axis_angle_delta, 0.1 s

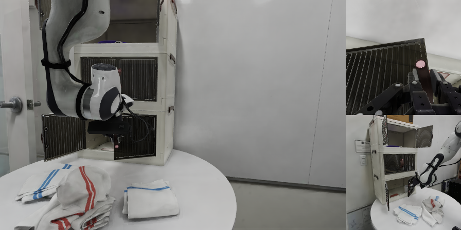R 714 -1 145, 55 16 -82, -28 96 0, 21. Camera 47 -354 347, 98 16 -12, 16 -99 3

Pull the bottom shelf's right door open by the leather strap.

position: 0.3 0.1 -0.1; rotation: 0.43 -0.42 -0.80 0.4; gripper: 0.0
